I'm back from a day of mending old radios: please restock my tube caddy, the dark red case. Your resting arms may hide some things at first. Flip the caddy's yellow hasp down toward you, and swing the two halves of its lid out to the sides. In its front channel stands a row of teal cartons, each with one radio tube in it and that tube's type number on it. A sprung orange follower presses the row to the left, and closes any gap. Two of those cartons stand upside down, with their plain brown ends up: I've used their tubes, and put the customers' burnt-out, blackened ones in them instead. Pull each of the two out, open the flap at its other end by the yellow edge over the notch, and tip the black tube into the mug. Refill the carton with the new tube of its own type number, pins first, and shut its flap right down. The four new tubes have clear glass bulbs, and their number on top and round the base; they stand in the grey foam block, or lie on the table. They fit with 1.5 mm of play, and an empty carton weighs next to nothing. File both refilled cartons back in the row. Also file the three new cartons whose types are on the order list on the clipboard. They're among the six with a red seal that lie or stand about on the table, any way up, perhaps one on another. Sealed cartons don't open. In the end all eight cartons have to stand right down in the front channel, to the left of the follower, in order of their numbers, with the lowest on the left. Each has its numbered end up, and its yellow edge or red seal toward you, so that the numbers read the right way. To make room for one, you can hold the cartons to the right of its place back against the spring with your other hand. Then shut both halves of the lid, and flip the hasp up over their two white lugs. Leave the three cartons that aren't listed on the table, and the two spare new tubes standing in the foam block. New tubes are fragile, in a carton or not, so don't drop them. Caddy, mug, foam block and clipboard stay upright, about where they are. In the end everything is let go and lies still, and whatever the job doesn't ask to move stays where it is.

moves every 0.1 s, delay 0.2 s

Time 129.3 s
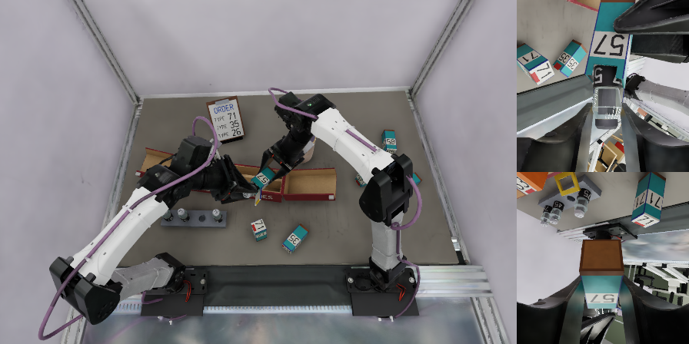C561 R496693348455587478574522436036 L486680333566567534564427523030

R491497493494498505490
R492498494494499505490
R492498494494499505490
R492498494494499505490
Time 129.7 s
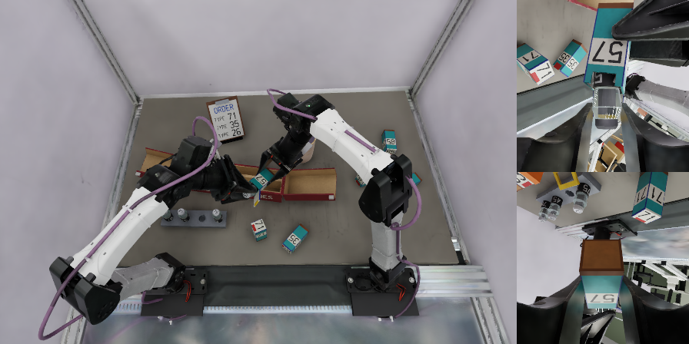C561 R495692347454586477574523437036 L486680333566568534564427523030

R492498494494499505490
R493498495495499504490
R495499497497499503490
R497500499
hold
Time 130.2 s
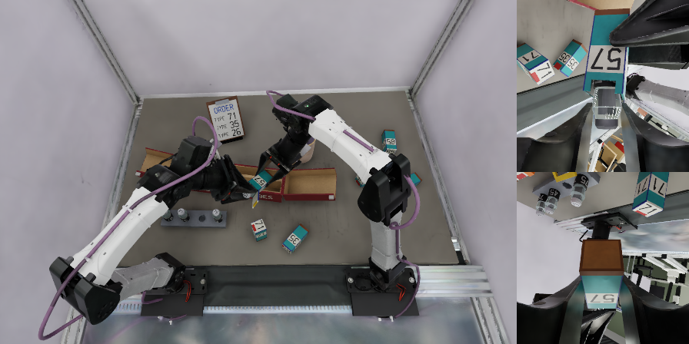C561 R494692345452584472574521437036 L486680333566568534564427523030

hold
hold
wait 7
L500500500500500500515
L500500500500500500515
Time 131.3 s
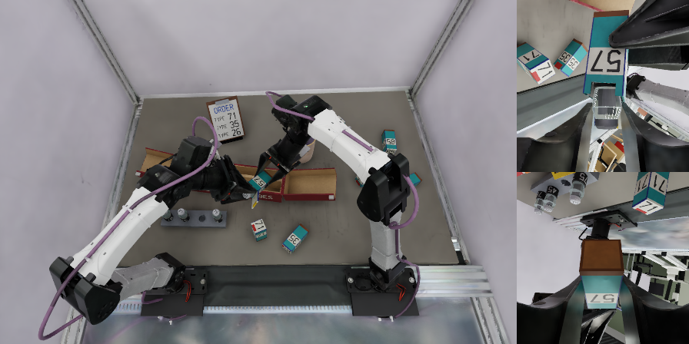C561 R494692344452583471574521437036 L486680332565568533564427523030

L500499501500500500513
R501502502 L503496503
R501502502 L503496503
R501502501 L503495503
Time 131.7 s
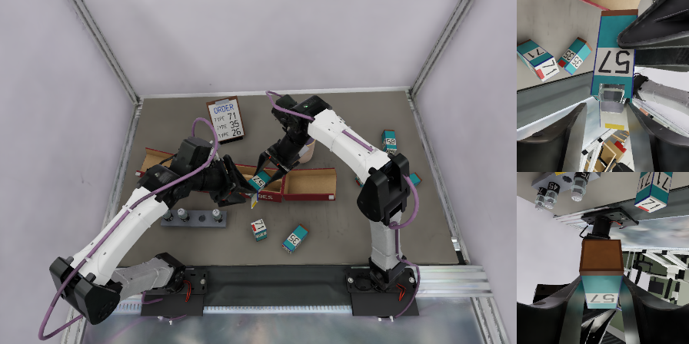C561 R493691344451582471574522437036 L485681332564570533565429525043

R501502502 L503496503
R501501501 L503496503
R501501501 L503496503
R501502501 L498489493
R501501501 L492482484
R501501501 L488475480504496504500
R501501501 L484469477507492510500
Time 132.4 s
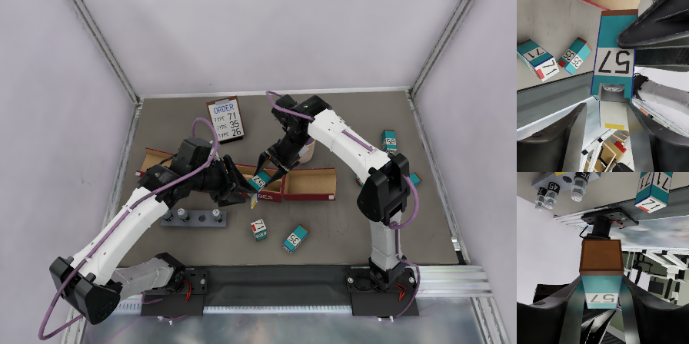C561 R493691344451582471574522437036 L485681332564570533565428525043

R503502499 L484469483513486517495
R504503498 L481476492518480522495
R504503498 L477489500523475521492
R503503499 L472495508529471519495
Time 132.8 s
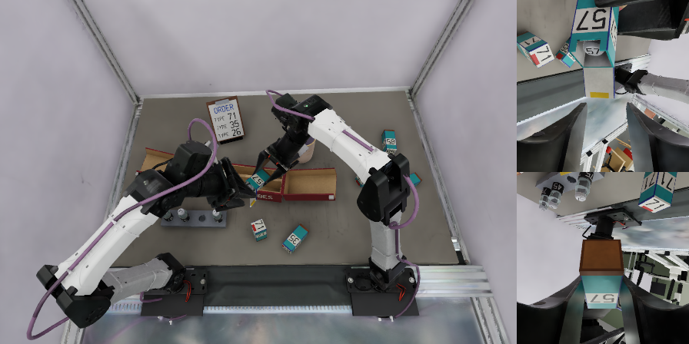C561 R492691345450582472573523436036 L485672324560570539569430518041

R503503499 L469499514534470513493
R503503499 L467501518538470508495
R503503499 L468505521538470502494
R502503499 L473502523539472496500
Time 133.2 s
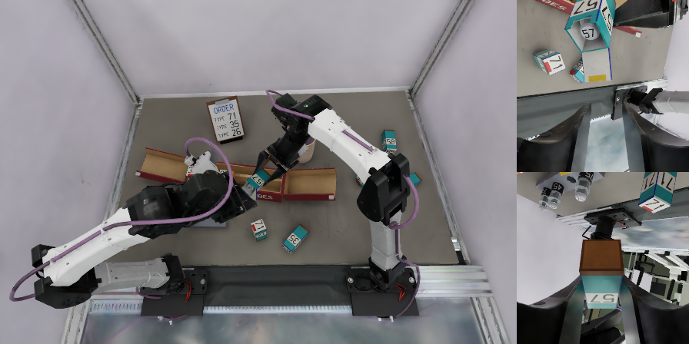C561 R492691345450582472573523436036 L485672319544565562578438511033

R502502499 L479493523530476494500
R501502499 L482486522521481494500
R501502499 L485481520514485494500
L487486516509489497500
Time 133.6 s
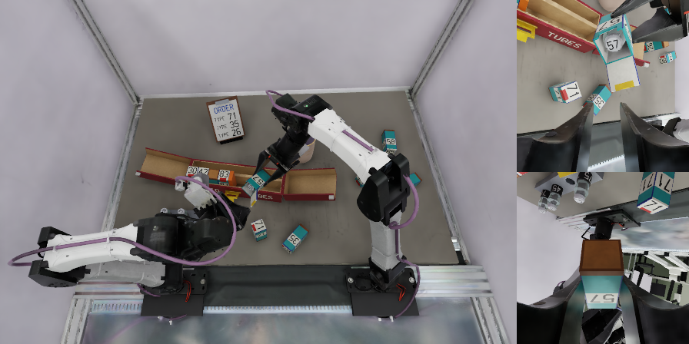C561 R493691345451583472574523436036 L481678320533546583578437504029

L488491511507492499500
L488494509506493500500
L489496508505494500500
L490498506503496501500
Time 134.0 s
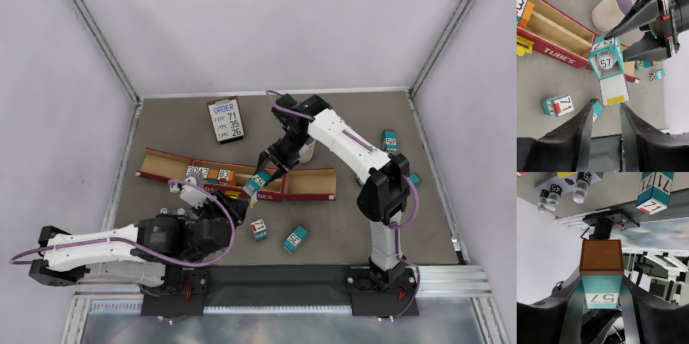C561 R493691345451583472574523437036 L481675323528539588574433505029

L494500503502498502500
L497501501
L499503500
L499503499
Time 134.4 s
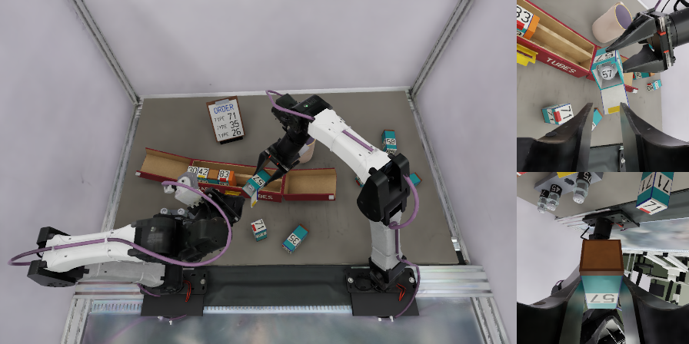C561 R493691345451583472574523437036 L479673324525535590573432506029

L500503499
L500503499
L501503499
L501502499
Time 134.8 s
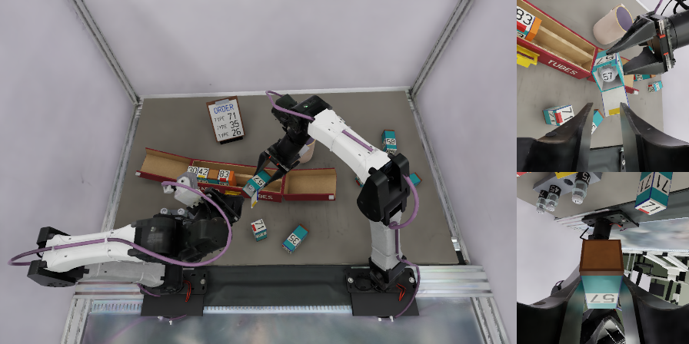C561 R493691345451583472574522437036 L478673324524535591574433506029

L501502499
hold
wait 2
L512505495500501500471
L523510491501501500471
